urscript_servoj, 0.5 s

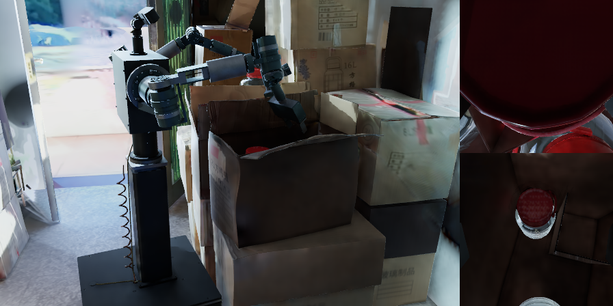R joints 11 77 -14 -73 75 58 54, 633 -140 949, 56 14 -82, 24 -97 -1, 80. L joints -33 106 88 -53 -16 -53 -154, 674 99 917, 26 -16 -95, -55 -83 0, 78. Camera -295 -1652 1468, 35 87 -34, 93 -38 0
servoj([0.1856, 1.3451, -0.2435, -1.2781, 1.3161, 1.0198, 0.9449]) # right
rq_move(0) # right
servoj([-0.5797, 1.8467, 1.5408, -0.9306, -0.2738, -0.9181, -2.6869]) # left
rq_move(8) # left

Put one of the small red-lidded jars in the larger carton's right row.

servoj([-0.0277, 1.4832, -0.2686, -0.9825, 1.2382, 0.8805, 0.8764]) # right
servoj([-0.3838, 1.8555, 1.5763, -0.8765, -0.2798, -0.7898, -2.6653]) # left
rq_move(70) # left
